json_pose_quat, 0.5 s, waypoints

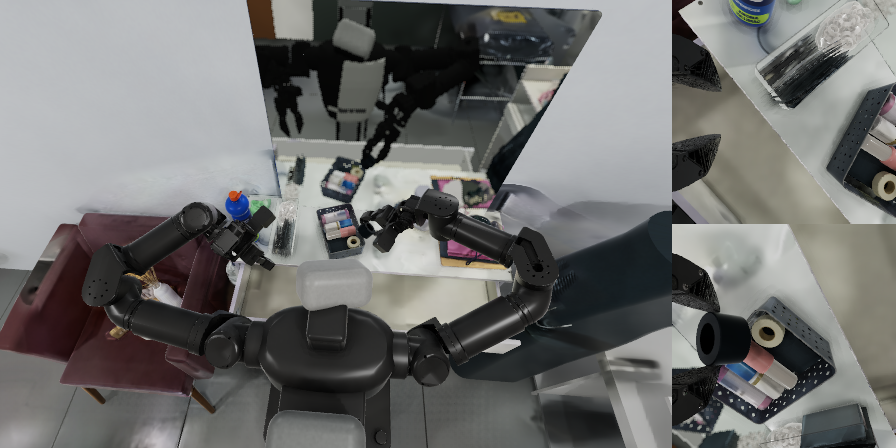R 459 -103 120, 30 42 -86, 37 77 51, 54. L 309 227 121, 26 -22 -94, -64 -76 0, 43. Camera -194 -28 1129, 55 3 -84, 7 -100 1
{"right": {"position": [0.459, -0.103, 0.120], "rotation": [0.099, 0.226, 0.937, 0.248], "gripper": 0.054}, "left": {"position": [0.309, 0.227, 0.121], "rotation": [0.061, 0.925, -0.338, 0.163], "gripper": 0.043}}

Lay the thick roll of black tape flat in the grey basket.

{"right": {"position": [0.439, -0.023, 0.118], "rotation": [0.274, -0.130, 0.945, 0.121], "gripper": 0.042}, "left": {"position": [0.310, 0.227, 0.121], "gripper": 0.042}}
